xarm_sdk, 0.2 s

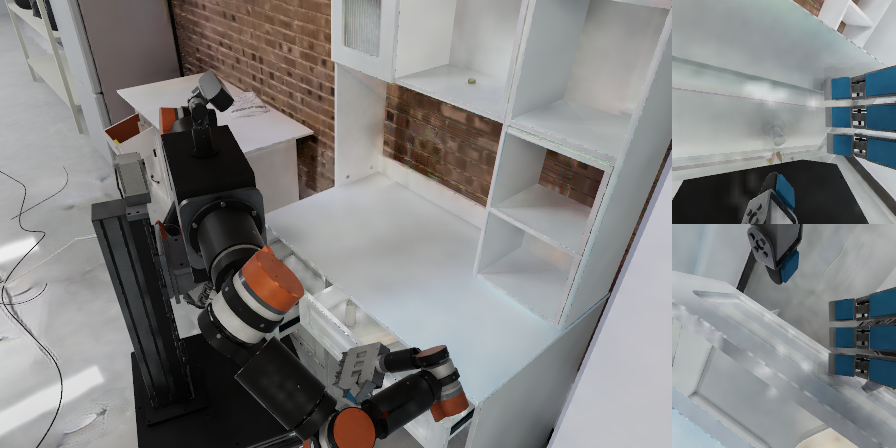R 269 -483 -67, 56 -26 -78, 8 -93 36, 54, tips -100 -58 140, -109 -126 142, -83 -144 139, -56 -159 135. L 9 93 -132, 78 8 -63, 48 -71 51, 54, tips -101 60 139, -108 129 141, -80 143 138, -50 154 133. Camera -115 -1162 1019, 31 77 -56, 93 -37 0
right.set_servo_cartesian([268.8, -482.8, -67.0, 155.2, -30.2, 18.1])
right.set_gripper_position(323)
right.move_thumb(-99.6, -58.4, 140.3)
right.move_index(-109.5, -126.4, 141.5)
right.move_middle(-83.5, -143.7, 138.6)
right.move_ring(-56.4, -159.2, 135.3)
left.set_servo_cartesian([9.4, 93.5, -132.0, 140.7, -36.2, 60.0])
left.set_gripper_position(319)
left.move_thumb(-100.5, 59.7, 138.8)
left.move_index(-107.9, 129.4, 140.6)
left.move_middle(-79.6, 143.1, 138.5)
left.move_ring(-50.2, 154.1, 133.0)

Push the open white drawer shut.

right.set_servo_cartesian([296.8, -474.8, -66.0, 155.2, -30.3, 18.1])
right.set_gripper_position(338)
right.move_thumb(-99.3, -58.5, 140.3)
right.move_index(-109.3, -126.2, 141.5)
right.move_middle(-83.3, -143.5, 138.6)
right.move_ring(-56.5, -159.5, 135.4)
left.set_servo_cartesian([57.1, 107.5, -132.0, 140.4, -36.3, 60.4])
left.set_gripper_position(332)
left.move_thumb(-100.6, 60.0, 138.7)
left.move_ring(-50.1, 154.0, 132.9)
